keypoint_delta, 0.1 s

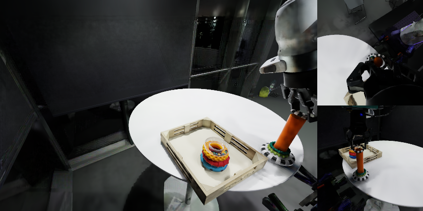R 469 240 352, 41 91 -9, -14 -4 -99, 61. Camera 445, -2 48 88, 100 4 0

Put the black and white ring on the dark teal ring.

R484512503510489463521494542
